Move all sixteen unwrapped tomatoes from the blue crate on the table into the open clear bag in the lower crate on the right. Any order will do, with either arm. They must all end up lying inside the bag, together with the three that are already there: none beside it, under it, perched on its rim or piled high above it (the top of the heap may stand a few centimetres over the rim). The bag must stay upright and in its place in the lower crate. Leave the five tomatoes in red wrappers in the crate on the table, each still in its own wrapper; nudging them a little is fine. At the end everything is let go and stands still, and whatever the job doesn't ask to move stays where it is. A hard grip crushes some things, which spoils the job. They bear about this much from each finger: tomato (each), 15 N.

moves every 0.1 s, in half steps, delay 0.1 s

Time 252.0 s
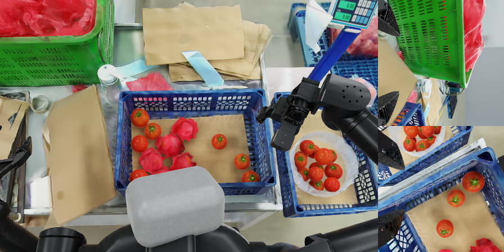C567 R560747351493599508411490545071e615674281 L375724342532526591594499467093e411750245

R424512500492516498500
R426522498494516498500
R430528497494518496500
R434536495494516498500
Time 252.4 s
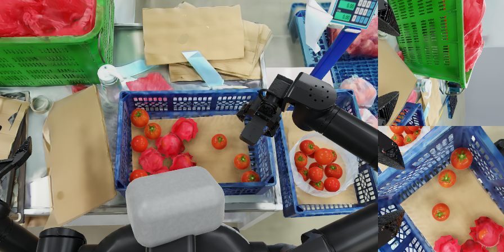C567 R546750352496600505418494557071e610674290 L375724342532526591594499467093e411750245

R436542495494514498500
R442550495494514498500e462530548
R446552495494512498500e460534546
R466536496496508498500
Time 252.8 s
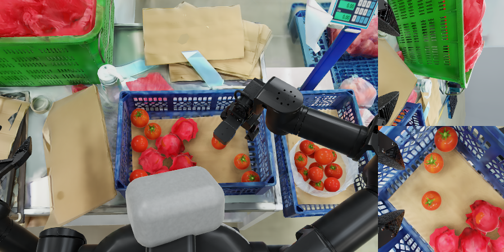C567 R534758352498600502425497566071e604677299 L375724342532526591594499467093e411750245

R474532499496506498500
R478534503498508498500
R476536499498506500500
R482528499498504500500
